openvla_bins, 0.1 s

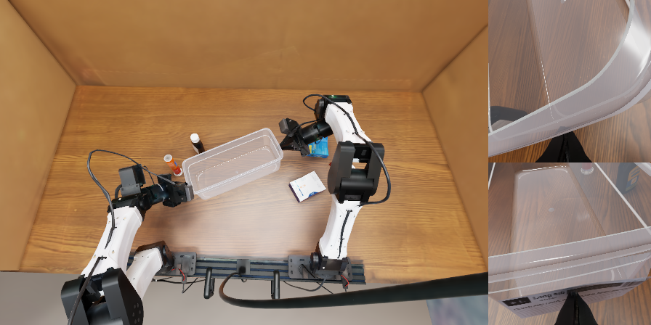R 121 -49 811, -82 37 44, -13 -87 48, 0. L -187 71 796, 65 -21 73, 15 98 14, 0. Camera 874, -2 -41 -91

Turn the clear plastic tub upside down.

128 129 129 109 137 135 0 128 129 129 111 133 116 0
